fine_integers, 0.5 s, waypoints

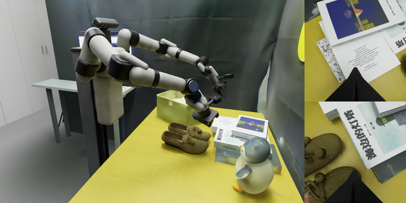R 591 -37 150, 29 47 -83, 85 -53 0, 0. L 652 251 204, 55 -37 -75, -56 -83 1, 0. Base. Camera 609 -897 567, -32 88 -34, 94 34 0
59068,-3680,14971,-24172,-13468,-7307,0,65179,25102,20410,26342,-7951,10028,0,0,0,0

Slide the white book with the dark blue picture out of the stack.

59046,-3660,14969,-24163,-13458,-7296,0,65178,25095,20412,26339,-7947,10028,0,2410,429,0
